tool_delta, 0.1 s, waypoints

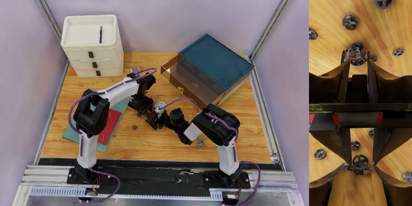R -33 926 460, -83 23 51, 52 -1 85, 45. L -45 907 475, 2 100 2, 52 -3 85, 32. Camera 957, -1 86 51, 100 1 0

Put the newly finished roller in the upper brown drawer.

R500500500501500500494 L500501470503501500499
